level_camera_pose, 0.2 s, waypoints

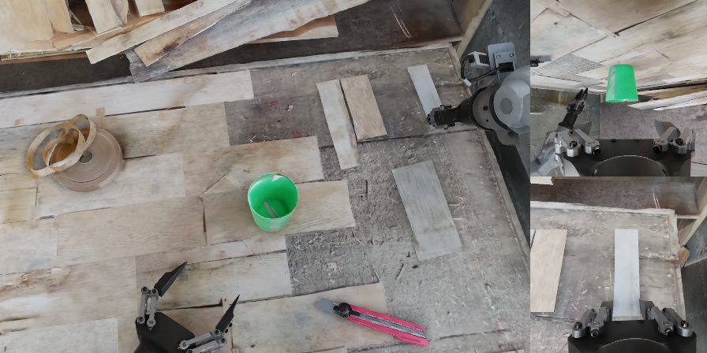R 330 849 512, -10 89 45, 98 0 22, 38. L -76 726 171, 51 26 82, -85 0 52, 89. Camera 857, 0 91 42, 100 0 0
R582712378490589545598500522038 L481681293551526582415500552089

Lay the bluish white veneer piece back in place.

R583712378490589545598500522053 L481681293551526582415500552090
